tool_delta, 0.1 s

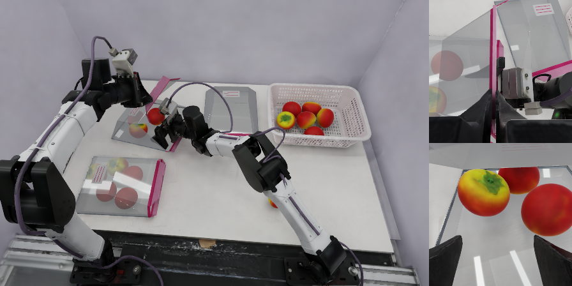R -230 777 604, -91 18 38, 38 2 92, 82. L -224 597 596, 46 50 73, 89 -31 -35, 3. Camera 838, -2 82 57, 100 3 0

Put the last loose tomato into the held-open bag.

R527500455500486499499 L500499500500500500497
